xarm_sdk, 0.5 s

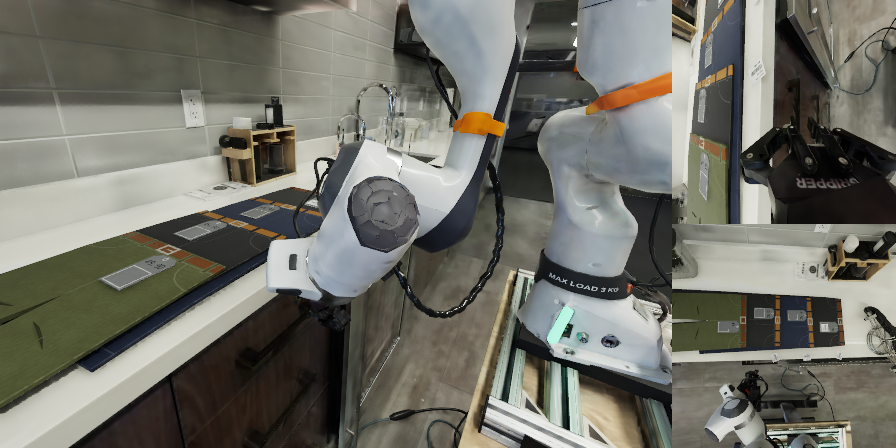R 383 269 170, 55 -37 -75, -81 -4 -58, 28. Camera 80 649 523, 50 -78 -37, -83 -55 3
arm.set_servo_cartesian([382.9, 269.3, 169.7, -142.0, -18.9, -101.2])
arm.set_gripper_position(269)

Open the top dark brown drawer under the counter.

arm.set_servo_cartesian([396.5, 296.1, 131.1, -136.3, -18.3, -103.8])
